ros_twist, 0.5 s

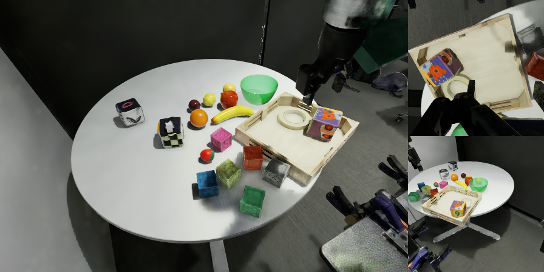R 404 153 271, 9 -15 -98, 9 99 -14, 72. Camera 163 535 554, 65 -26 -71, -44 -90 -8

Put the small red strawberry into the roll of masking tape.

twist: {linear: {x: 0.055, y: 0.080, z: -0.063}, angular: {x: 0.07, y: 0.01, z: -0.18}}
gripper: {position: 0.072}
